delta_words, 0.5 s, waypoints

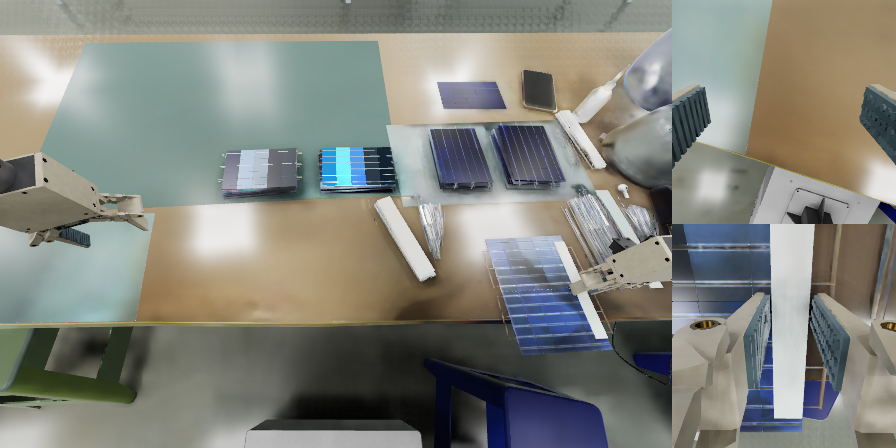R 462 522 147, 0 100 1, 100 0 5, 23. L -337 408 200, -6 98 16, 94 0 34, 76. Base. Head 0 62. Camera 542, 0 88 47, 100 -1 0

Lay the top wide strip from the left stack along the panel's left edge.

R right 1 up 52 near 15 tipaway 0 close 18 L right 0 tipaway 0 B500500500
